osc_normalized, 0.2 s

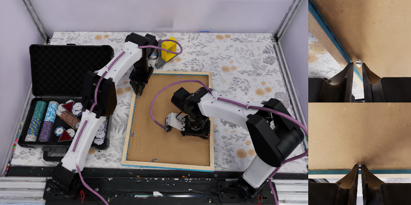R 195 -167 42, -1 -7 -100, 99 -11 -1, 7. L 405 87 32, -3 0 -100, -36 -93 1, 14. Camera -186 -5 929, 51 3 -86, 2 -100 -2

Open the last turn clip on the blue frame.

[-0.004, -0.007, -0.002, -0.003, 0.003, -0.001, 1.00, -0.001, 0.010, 0.005, 0.005, -0.001, 0.001, 0.65]
